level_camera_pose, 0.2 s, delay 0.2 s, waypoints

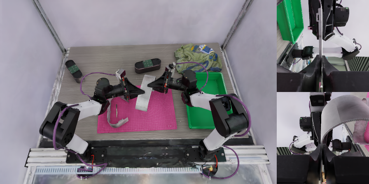R 38 746 465, -97 2 26, 1 100 -4, 2. L -5 745 427, 97 2 26, 1 -100 2, 2. Camera 962, -3 87 49, 100 3 0
R509686366403502526501600496002 L499686357597502526501400502002

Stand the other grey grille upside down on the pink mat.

R509686366403501525501600497029 L499686357596502527502400502000
